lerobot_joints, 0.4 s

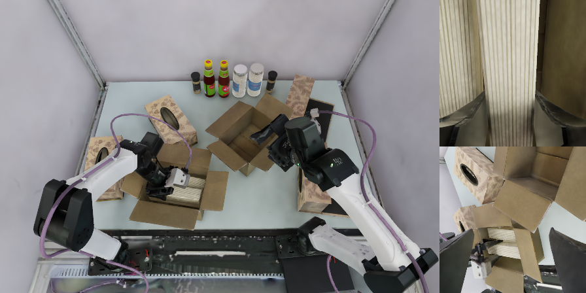R joints 26 54 62 -48 7 68, 247 -171 275, 75 22 -62, -39 -61 -69, 84. L joints -25 90 57 -58 29 78, 205 150 75, -21 -45 -87, -96 25 10, 42. Camera -139 -14 951, 50 -3 -86, -8 -100 -1
{"right_j1.pos": 26.3, "right_j2.pos": 53.7, "right_j3.pos": 62.3, "right_j4.pos": -48.4, "right_j5.pos": 7.3, "right_j6.pos": 68.0, "right_grip.pos": 98, "left_j1.pos": -25.1, "left_j2.pos": 90.2, "left_j3.pos": 57.3, "left_j4.pos": -57.7, "left_j5.pos": 29.4, "left_j6.pos": 78.0, "left_grip.pos": 50}

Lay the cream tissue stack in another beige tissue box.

{"right_j1.pos": 26.3, "right_j2.pos": 53.7, "right_j3.pos": 62.3, "right_j4.pos": -48.4, "right_j5.pos": 7.3, "right_j6.pos": 68.0, "right_grip.pos": 100, "left_j1.pos": -26.0, "left_j2.pos": 87.3, "left_j3.pos": 75.6, "left_j4.pos": -78.5, "left_j5.pos": 29.5, "left_j6.pos": 76.9, "left_grip.pos": 41}
